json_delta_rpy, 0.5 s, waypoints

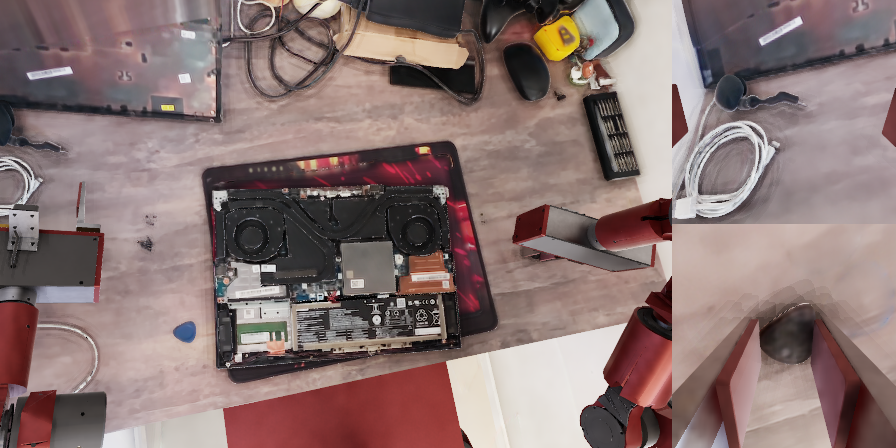R 285 -286 23, 1 -4 -100, -41 -91 3, 24. L 461 413 78, 92 -2 -39, -15 -94 -30, 92. Camera 252 168 686, 18 -20 -96, -17 -97 17

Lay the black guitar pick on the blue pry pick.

{"right": {"position": {"x": -0.2, "y": 9.7, "z": 26.8}, "rotation": {"roll": -13.7, "pitch": -1.6, "yaw": 0.0}, "grip": 0.21}, "left": {"position": {"x": 0.0, "y": -0.1, "z": 0.1}, "grip": 0.99}}
